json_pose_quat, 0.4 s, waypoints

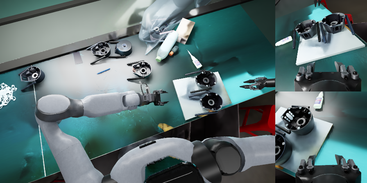R 229 -739 104, 41 33 -85, 35 -92 -19, 55. L 320 -245 86, -6 -82 -57, -94 23 -24, 54. Camera 133 27 978, 31 -11 -95, -34 -94 0
{"right": {"position": [0.229, -0.739, 0.104], "rotation": [0.136, -0.950, -0.149, -0.239], "gripper": 0.055}, "left": {"position": [0.320, -0.245, 0.086], "rotation": [0.287, 0.504, -0.731, 0.361], "gripper": 0.054}}

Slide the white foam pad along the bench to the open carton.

{"right": {"position": [0.224, -0.748, 0.118], "rotation": [0.136, -0.951, -0.147, -0.237], "gripper": 0.090}, "left": {"position": [0.322, -0.229, 0.096], "rotation": [0.286, 0.505, -0.731, 0.359], "gripper": 0.090}}
